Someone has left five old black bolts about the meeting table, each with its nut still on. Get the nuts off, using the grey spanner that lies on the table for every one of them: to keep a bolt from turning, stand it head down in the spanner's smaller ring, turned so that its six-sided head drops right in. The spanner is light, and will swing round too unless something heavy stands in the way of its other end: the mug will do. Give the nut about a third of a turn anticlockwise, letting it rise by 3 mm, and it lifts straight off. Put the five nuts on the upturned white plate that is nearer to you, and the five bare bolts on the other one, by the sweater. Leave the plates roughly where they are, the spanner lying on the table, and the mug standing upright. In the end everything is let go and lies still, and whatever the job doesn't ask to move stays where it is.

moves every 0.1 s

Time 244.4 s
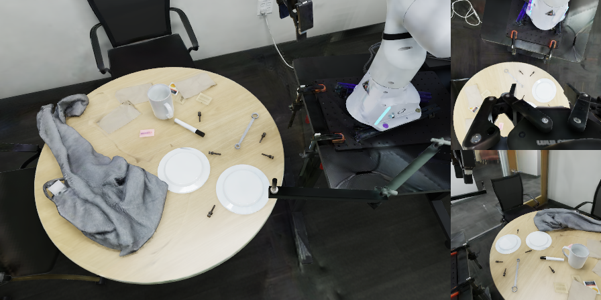C558 R541609397524597506531498405088e642520406

R494507503500502500462
R488513506500504501462
R478522511500508502466
R471529516500511502476
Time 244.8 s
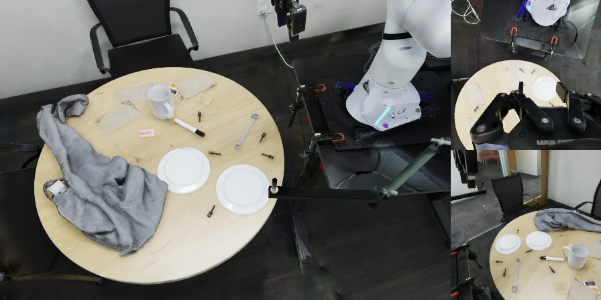C558 R538612398522597504528498404059e639519406

R466533519500513502486
R474525515500510500500
R473525516500511500500
R469523516500512501500
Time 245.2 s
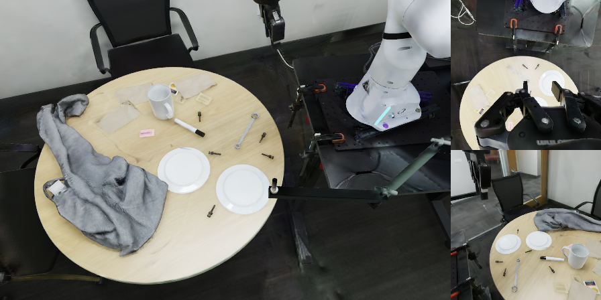C558 R531621402521598502518498402049e630517405

R462524518500514502500
R469517515500511501500
R467519515500512501500
R464521514500513501500
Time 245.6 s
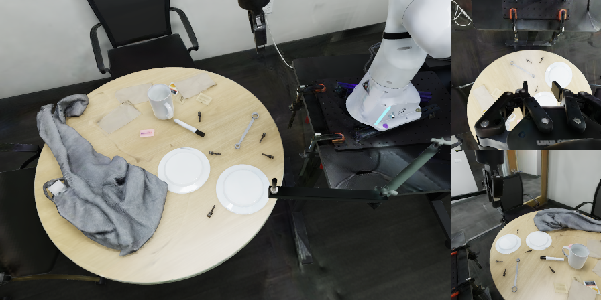C558 R523628407519598501508499400049e621515404

R459524516499515502500
R467519513499512501500
R465521514499512501500
R463522515500513501500
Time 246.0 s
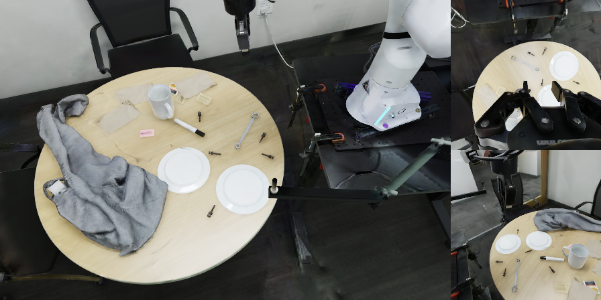C558 R515634411517599498497499400049e611515404

R459524517500514502500
R466519514500511501500
R465521515500512501500
R463523515500513502500
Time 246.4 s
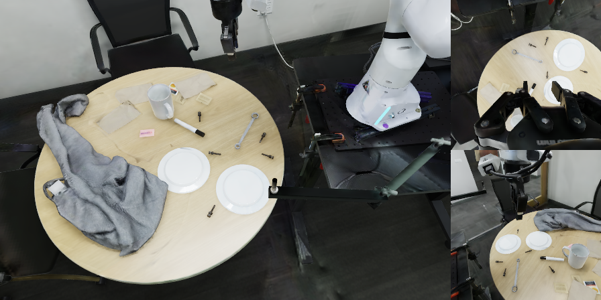C558 R506641415514599498486500401049e601516403

R458526518500515502500
R466521515499512501500
R465523516500512501500
R462524517500513502500
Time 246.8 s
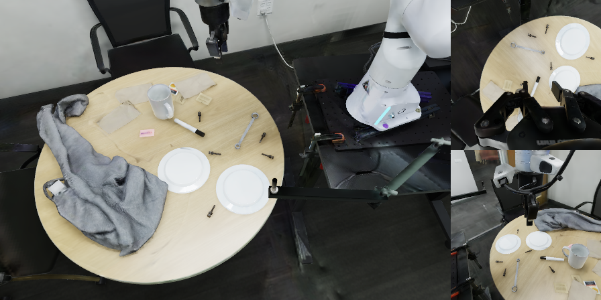C558 R498647419512599496475499403049e590519404

R458526518500514502500
R466521515500511501500
R464523516500512501500
R461524517501513502500
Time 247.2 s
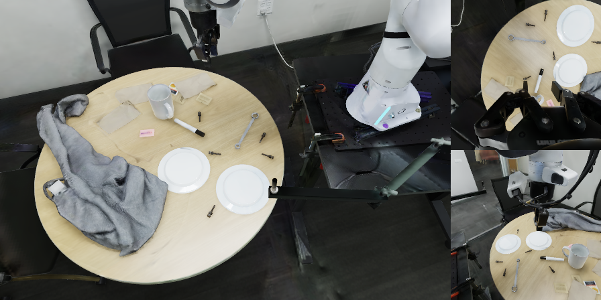C558 R490654423510599496465499406049e580523404

R457527519501514502500
R465522516501511502500
R464524517501512501500
R462525518501513502500
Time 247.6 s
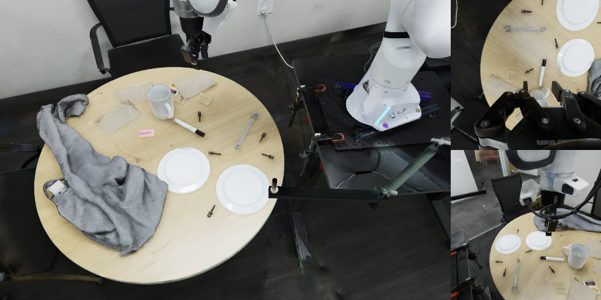C558 R481661428507600496455500411049e571528404

R457527520501514502500
R465522516500511502500
R463524517501512502500
R461525518501513502500
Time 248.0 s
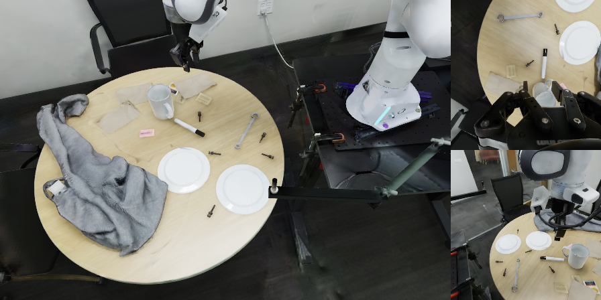C558 R473667432505600497446500416049e563534405

R457528520501514502500
R464523516501511502500
R463525518501512502500
R461526519501513502500
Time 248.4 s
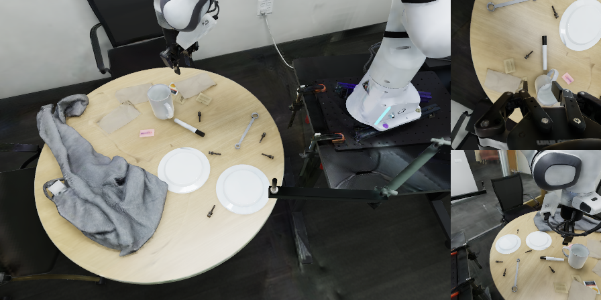C558 R465674436503600498437500422049e555541406

R457528521501514502500
R464523517501511502500
R466527516501510502500
R468528514501510502500
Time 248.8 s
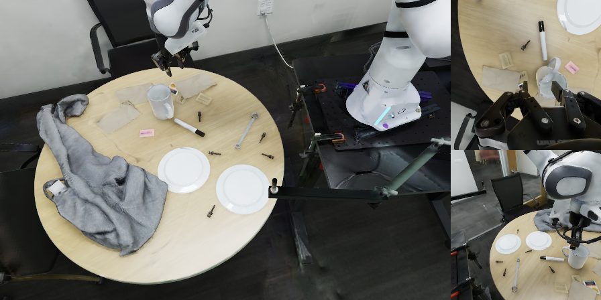C558 R457681440502600499430500429049e549549407

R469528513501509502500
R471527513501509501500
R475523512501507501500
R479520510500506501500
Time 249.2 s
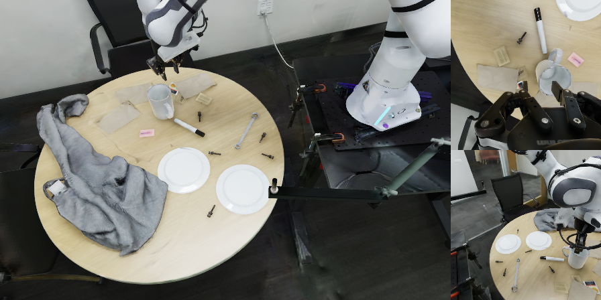C558 R452688443501600500425501434049e544557408

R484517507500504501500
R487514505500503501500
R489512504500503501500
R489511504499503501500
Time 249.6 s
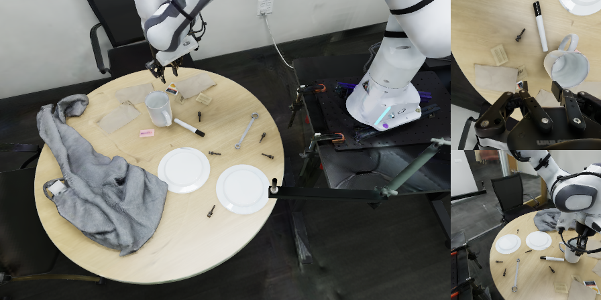C558 R450692444501600501424501435049e542561408

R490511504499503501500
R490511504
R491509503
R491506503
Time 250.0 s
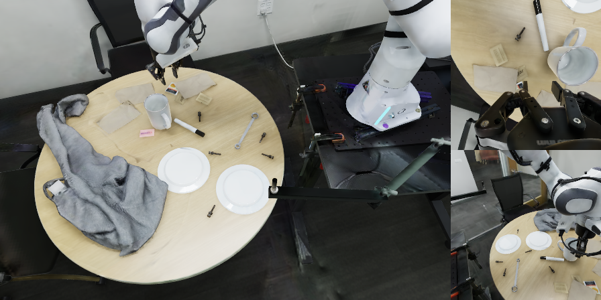C558 R450695444502600500424502435049e541563408

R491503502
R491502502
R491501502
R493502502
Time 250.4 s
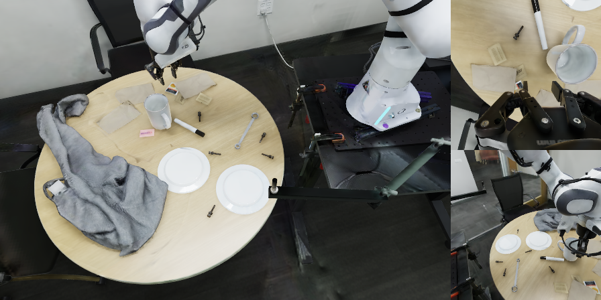C558 R449695444501600500423501436049e541564409

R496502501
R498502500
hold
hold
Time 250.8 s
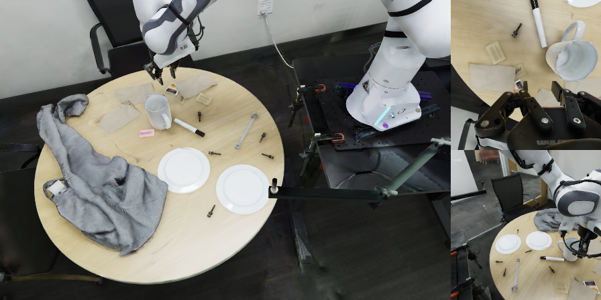C558 R447696445500600500423500437049e540565409

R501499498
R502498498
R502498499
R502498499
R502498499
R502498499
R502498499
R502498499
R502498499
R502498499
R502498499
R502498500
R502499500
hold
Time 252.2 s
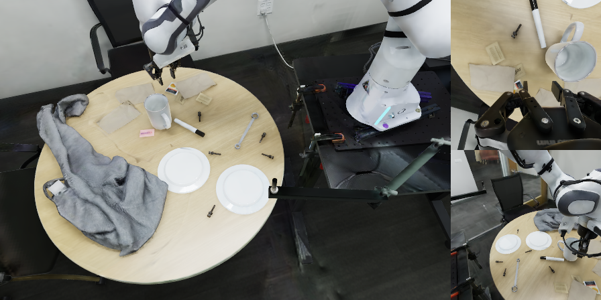C558 R447695445500600500423500437049e540565409

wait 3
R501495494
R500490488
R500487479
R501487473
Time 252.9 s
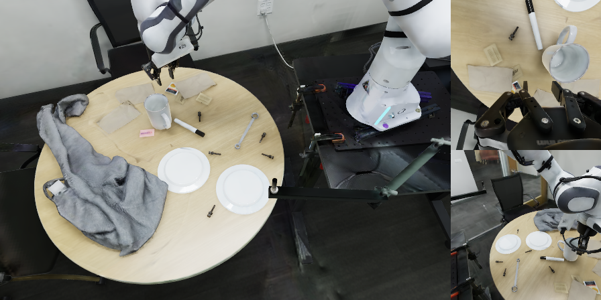C558 R446693441500600499423499437049e541564408

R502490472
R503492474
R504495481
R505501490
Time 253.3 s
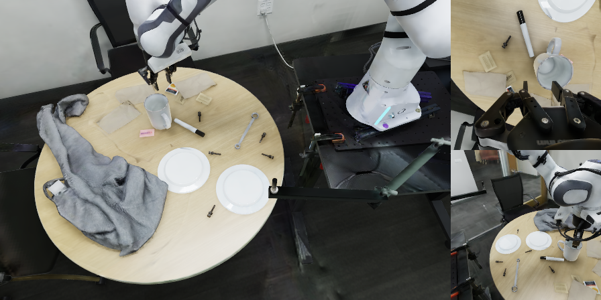C558 R446691433500600498423499436049e541561405

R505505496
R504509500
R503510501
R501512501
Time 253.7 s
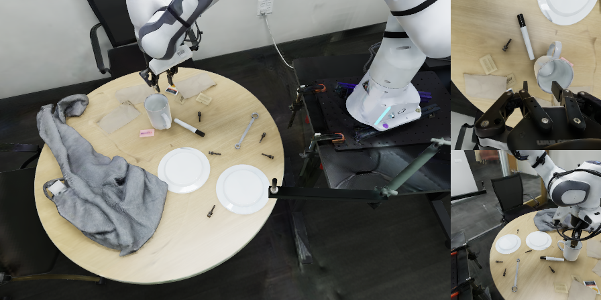C558 R447692432501600498423499436049e541561404

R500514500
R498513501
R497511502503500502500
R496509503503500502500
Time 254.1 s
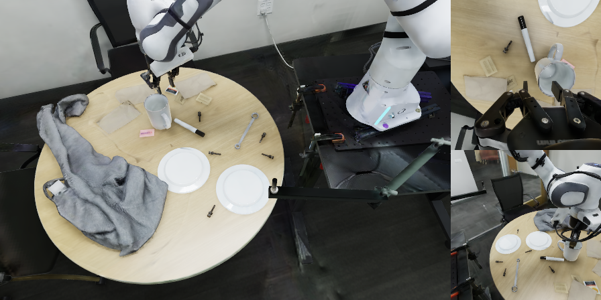C558 R448693431502600497423500436049e541562404

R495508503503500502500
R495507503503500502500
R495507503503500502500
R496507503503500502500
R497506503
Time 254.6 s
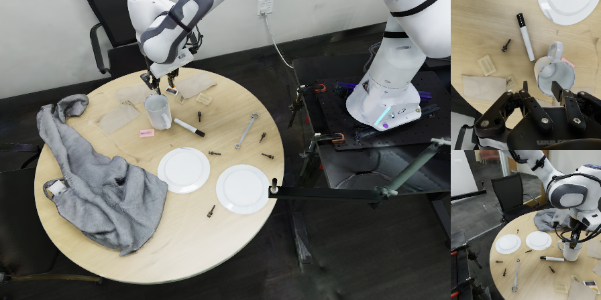C558 R447695431500600498423499437049e541562404

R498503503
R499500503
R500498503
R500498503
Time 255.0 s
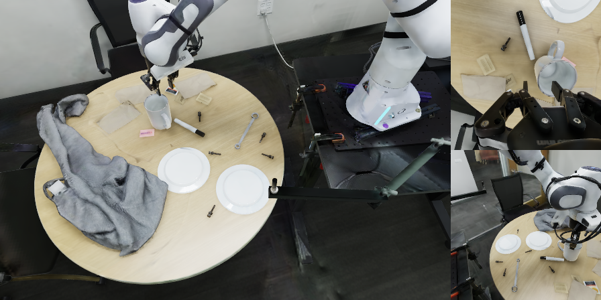C558 R447695432500600500423500437049e540563403

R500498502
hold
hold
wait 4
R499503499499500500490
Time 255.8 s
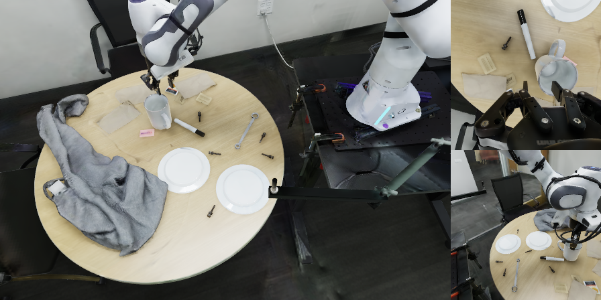C558 R447695432500600500423500436048e540563403

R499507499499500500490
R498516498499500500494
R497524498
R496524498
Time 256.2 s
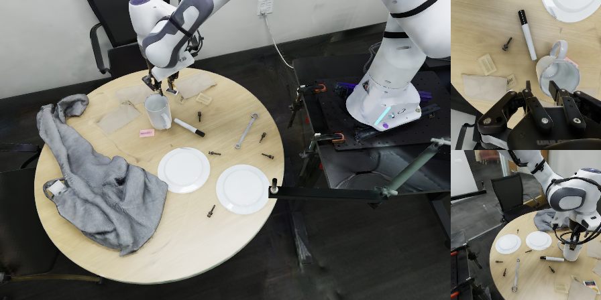C558 R448698432501600500423501436040e540564403

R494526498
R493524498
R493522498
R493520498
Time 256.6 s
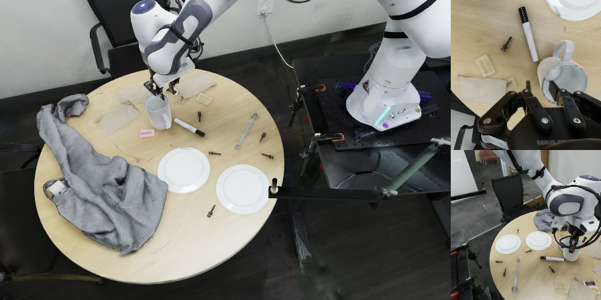C558 R448703432501600501423502436040e538568403

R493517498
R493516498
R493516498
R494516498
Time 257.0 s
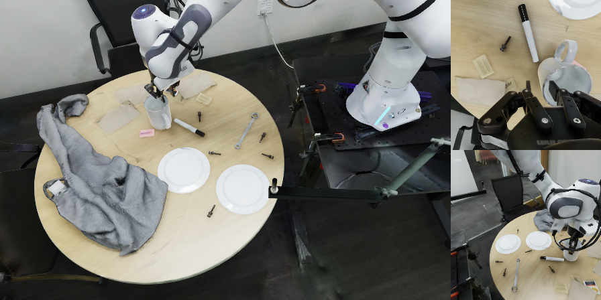C558 R448706432502600502423502436040e538570403

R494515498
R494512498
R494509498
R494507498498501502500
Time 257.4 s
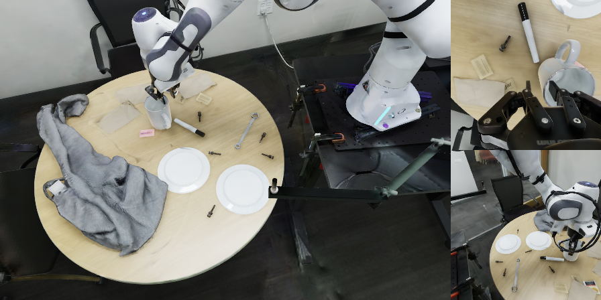C558 R447708432501600502423502436040e537572403

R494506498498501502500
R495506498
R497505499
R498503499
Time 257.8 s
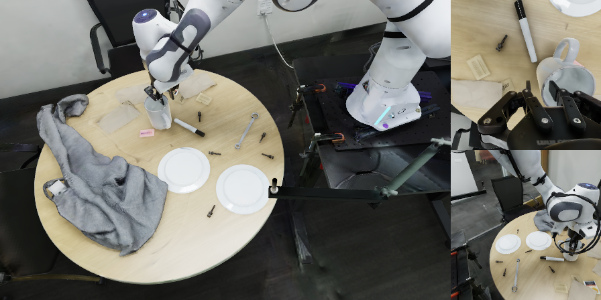C558 R446709432500600501423500437040e537573404

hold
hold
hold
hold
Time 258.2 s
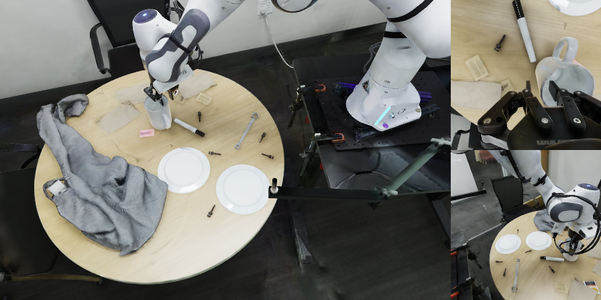C558 R446709432500600500422500437040e537574405

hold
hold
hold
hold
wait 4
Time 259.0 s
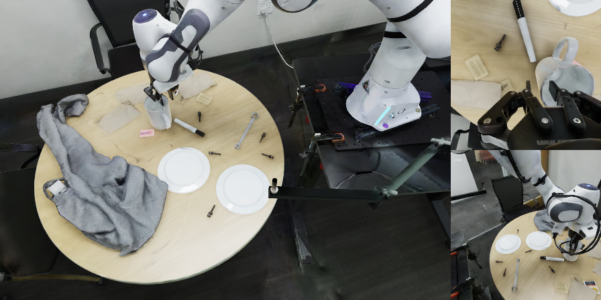C558 R446709432500600500423500436040e537574405

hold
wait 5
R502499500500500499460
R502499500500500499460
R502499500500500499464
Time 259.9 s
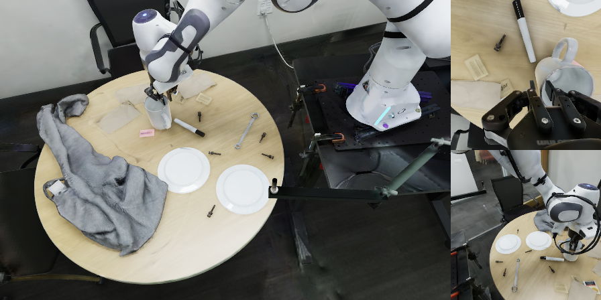C558 R446709432500600500423500436021e537574404

R502499501500500499474
R502499501500500499484
R502499500500500499494
R502500501500500499494
R503500501500500499494
R503500501
R503500501
R503500501
R503500501
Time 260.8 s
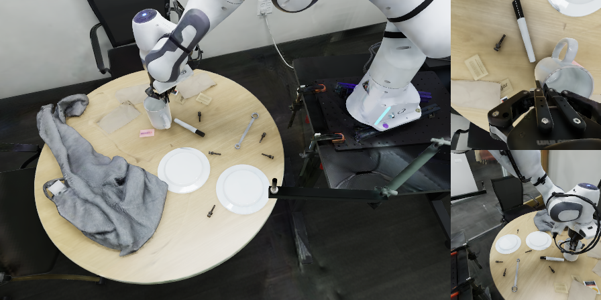C558 R446709432500600500423500436006e537573404

R502492501
R502485500
R504467500500498500495
R505451500500497500495
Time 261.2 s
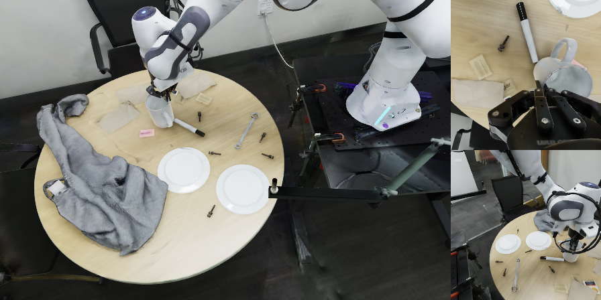C558 R447707433502600500423501436006e537571404

R515452502500489501495
R526458504500482502495
R537471506500476502495
R543482508500473502495
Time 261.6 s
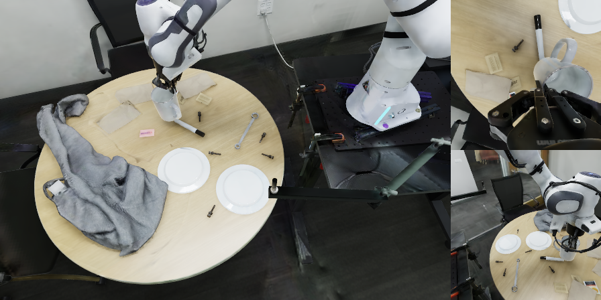C558 R455698435504600500435502424006e542561405

R542487508500472504495
R539488506499471505495
R537487505499471505495
R536485505499471505495
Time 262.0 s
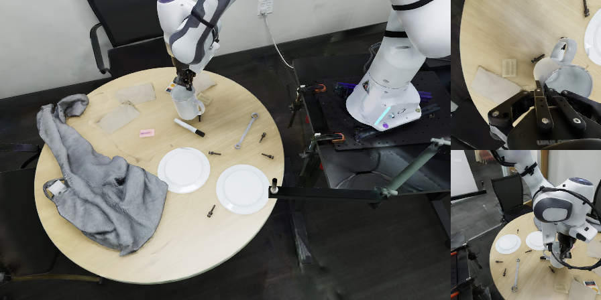C558 R470700439505600499458502409006e546554409

R534483505500471506495
R533483505500471506495
R533483505500471506495
R533483506500470506495
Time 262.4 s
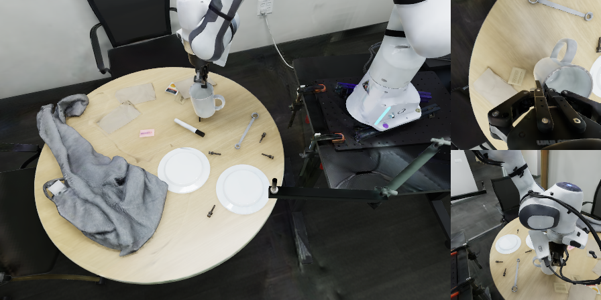C558 R484699442506600499484500401006e551547413

R533483506500470506495
R532483507500470507495
R531483507500471507495
R531483507500471507495
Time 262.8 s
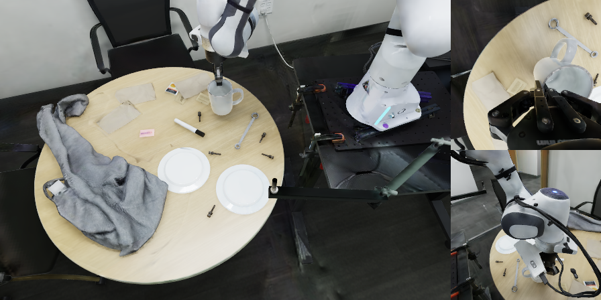C558 R497699445506600499512498401006e557542419

R530483507500471507495
R528483507500471507495
R516484504501478507495
R509491503501483507495
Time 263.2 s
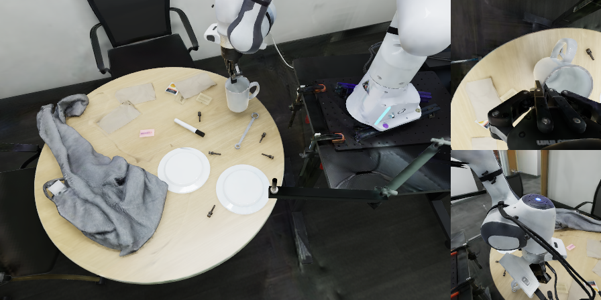C558 R510699448506600498536496407006e562539423

R502497502502486507495
R498502501502487507495
R495503501502489506495
R490501501501492506495
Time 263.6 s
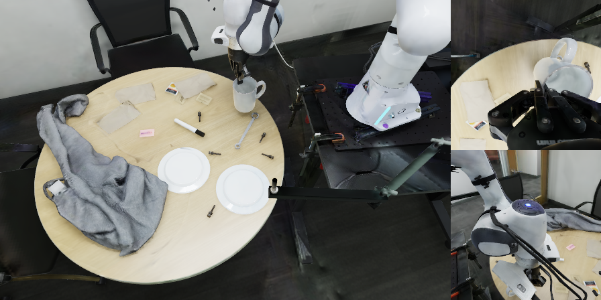C558 R515701448506600499545496411006e563539425

R485503501501494506495
R482504502501496507495
R481505501502497507495
R480506501502497507495
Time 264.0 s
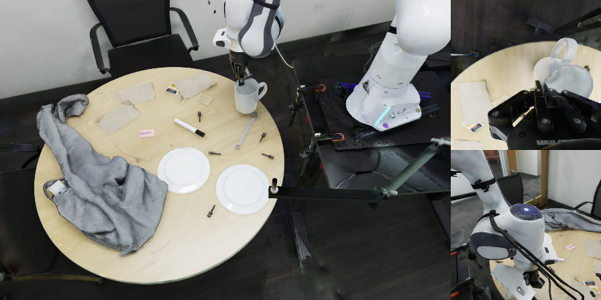C558 R516703448506600499547496412006e562540426

R479506501501498506495
R479506502501498506495
R478503502501498506495
R476501503502498507495
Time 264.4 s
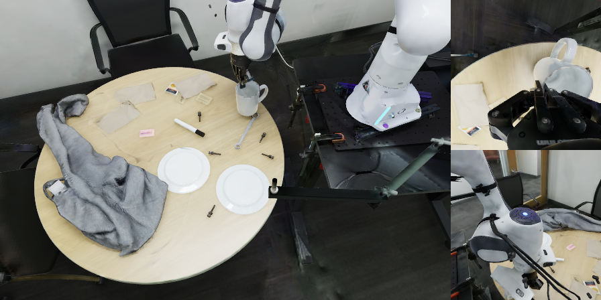C558 R517706447506600498547496412006e561542426

R475499504502498507495
R475497504502498507495
R476496504502498507495
R476496504502498506495
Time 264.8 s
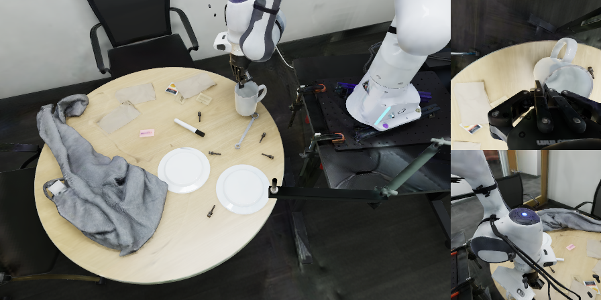C558 R515706448504600499548498413006e560542427

R480497502501499505495
R486499501500500503495
R493500500
R498501500
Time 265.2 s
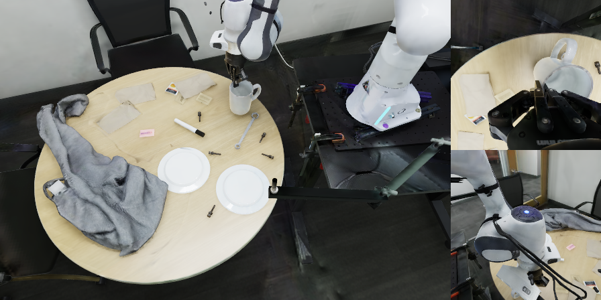C558 R511705449500600500550500413006e560543428

hold
hold
hold
hold
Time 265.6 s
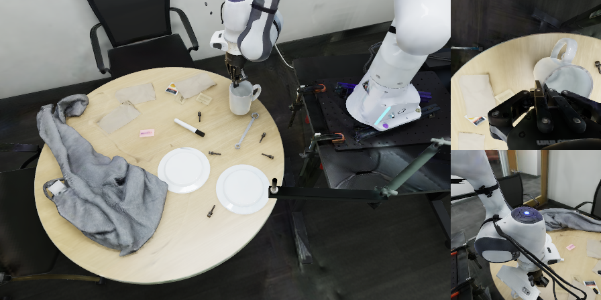C558 R511706448500600500549500413006e560543428

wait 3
R501501499
R501503499
R501506499
R502508499
R502510499
R501511499
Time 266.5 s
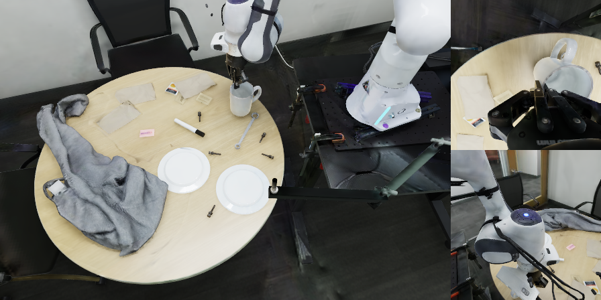C558 R512707448500600499549499413006e559544428

R500511500
R499508500
R499505501
R499503501
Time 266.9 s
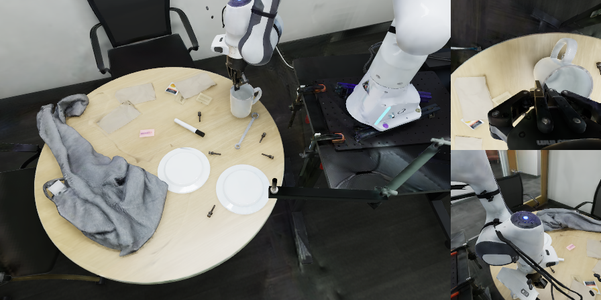C558 R512709448500600499549499413006e558545429

R499503501
R499503501
R499503501
R499503501
R499503501
R499503501
R499503501
R499503501
R499501501501500500529
R499500501500500500529
R500489501500500500526
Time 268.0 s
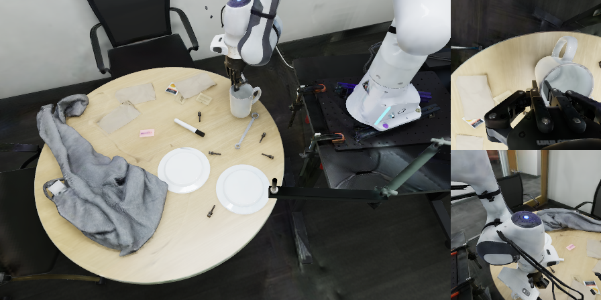C558 R510709448500600500549500413022e558545428

R503477500500500500516
R505461499500500499507
R508446498
R515450492501498496500
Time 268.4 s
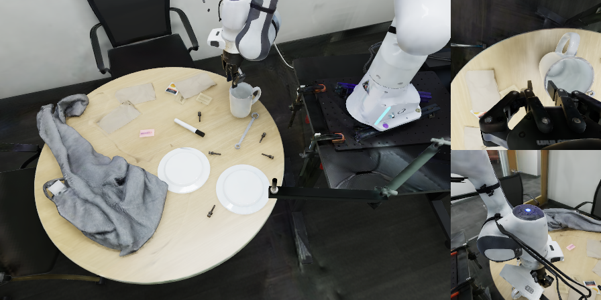C558 R507703450498600502549503413035e560542426

R521458486502497495500
R529472474507493492500
R535483465511491489500
R538489459514489486500
